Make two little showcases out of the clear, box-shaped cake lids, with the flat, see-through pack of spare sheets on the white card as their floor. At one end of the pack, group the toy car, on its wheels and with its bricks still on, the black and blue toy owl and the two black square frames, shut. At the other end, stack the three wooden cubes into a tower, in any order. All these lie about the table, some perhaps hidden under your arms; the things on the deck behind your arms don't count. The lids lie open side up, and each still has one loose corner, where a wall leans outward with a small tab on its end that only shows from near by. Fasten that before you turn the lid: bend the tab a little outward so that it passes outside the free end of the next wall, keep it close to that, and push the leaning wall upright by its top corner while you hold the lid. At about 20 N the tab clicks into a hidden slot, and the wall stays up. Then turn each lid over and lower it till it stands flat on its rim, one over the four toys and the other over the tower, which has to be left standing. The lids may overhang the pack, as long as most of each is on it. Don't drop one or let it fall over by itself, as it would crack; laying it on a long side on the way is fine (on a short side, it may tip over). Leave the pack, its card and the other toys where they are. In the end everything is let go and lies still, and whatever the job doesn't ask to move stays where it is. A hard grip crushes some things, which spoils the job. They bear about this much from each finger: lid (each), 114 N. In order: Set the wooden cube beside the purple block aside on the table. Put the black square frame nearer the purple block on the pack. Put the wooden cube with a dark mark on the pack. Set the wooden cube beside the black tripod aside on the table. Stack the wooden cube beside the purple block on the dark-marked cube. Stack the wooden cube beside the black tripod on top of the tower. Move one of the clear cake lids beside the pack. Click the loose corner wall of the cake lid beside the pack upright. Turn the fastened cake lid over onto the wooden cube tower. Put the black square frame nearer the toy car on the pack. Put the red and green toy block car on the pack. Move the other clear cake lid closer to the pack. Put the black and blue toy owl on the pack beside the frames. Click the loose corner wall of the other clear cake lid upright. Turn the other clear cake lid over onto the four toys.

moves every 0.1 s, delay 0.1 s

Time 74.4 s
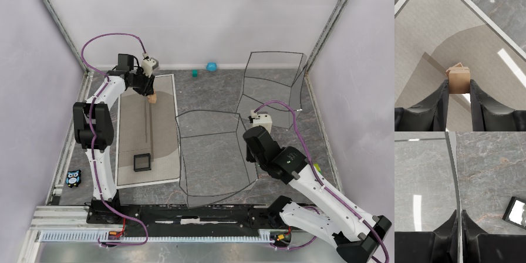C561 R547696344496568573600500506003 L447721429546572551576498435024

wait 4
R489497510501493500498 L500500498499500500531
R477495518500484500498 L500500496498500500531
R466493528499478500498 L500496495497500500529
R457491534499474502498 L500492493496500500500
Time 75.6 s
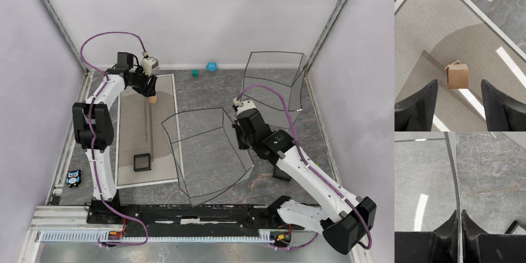C561 R537696356483572567596496528003 L447718428546574550576497435054

R463492528499477503498 L501472493498502500500
R462492527498475503498 L501469491498503500500
R467492522499478503498 L501475491498503500500
R467494522498477503498 L502473481498506501500
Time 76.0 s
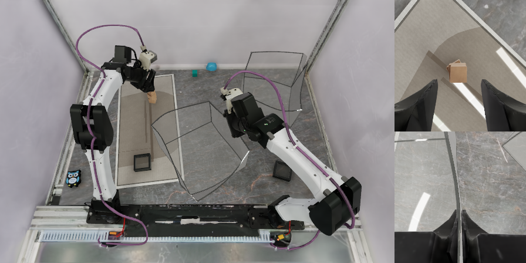C561 R529694366473574562590496544003 L447710428546573551576498435054

R466496519498475503498 L503472472497509501500
R471495514498478504498 L503477474497509501500
R472498512498478504498 L504474470498511500500
R475501507497478503498 L505476463498512500500
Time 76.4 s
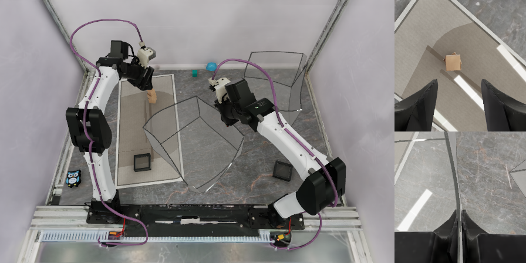C561 R522693374463575555581497559003 L446702423547574549573499432054

R474498508497478503498 L505480460497512500500
R473499509497477504498 L505481455496513500500
R475502506496477504498 L505486451495513500500
R477502504496477504498 L505494452493513500500
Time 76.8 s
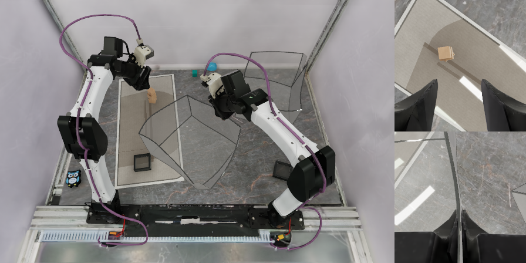C561 R516693380454575548570497571003 L447691415550572548567503426054

R476503504496477504498 L505497449492513500500
R476503504496476504498 L506496449493513500500
R477503502496477505498 L506497451493513500500
R477504502496476505498 L508496450493513500500
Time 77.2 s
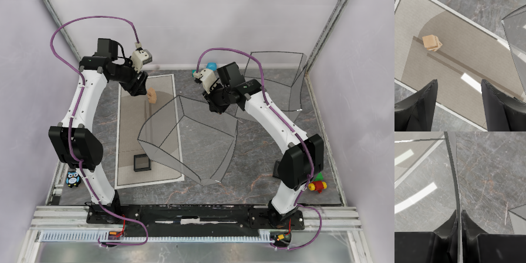C561 R511694385447575539557498582003 L447685402553573542560503420054

R478504501496475506498 L510496449493513500500
R479503499496477506498 L511500451492512499500
R478504501496477506498 L514502449492513499500
R478504501496477507498 L518503448492513499500
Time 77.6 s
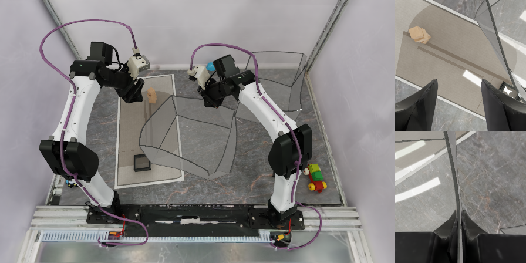C561 R506695391440574530542498591003 L446679391555574539553505416054

R479503501496478507498 L520505451492513499500
R479505504496479507498 L523505451492514499500
R479506506497481508498 L524506451492514499500
R479505506498483508498 L524509454492513499500
